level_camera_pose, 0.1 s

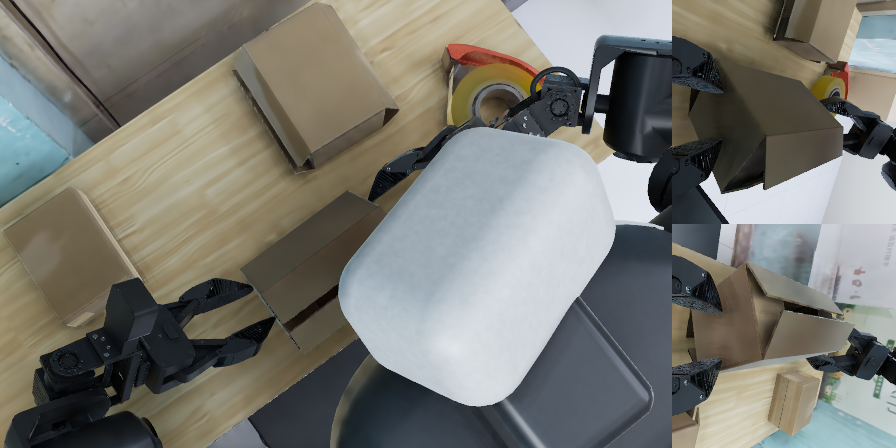R 61 1027 185, -76 49 -43, -58 -22 78, 45. L -96 1021 71, 75 55 38, 59 -28 -76, 45. Camera 1159, 0 99 17, 100 0 0
R515757296424549457442478578045 L476755268575555538559472424045

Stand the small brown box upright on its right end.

R508756296436552444433499574043 L476758266581545538558450435044
